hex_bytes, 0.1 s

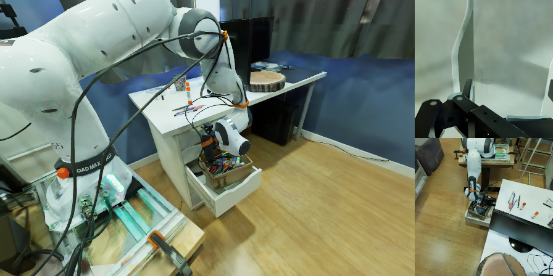R -58 540 825, -53 27 80, -15 -96 23, 88. Camera 431, -4 57 82, 100 7 0

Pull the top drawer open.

7FF800822804808807018
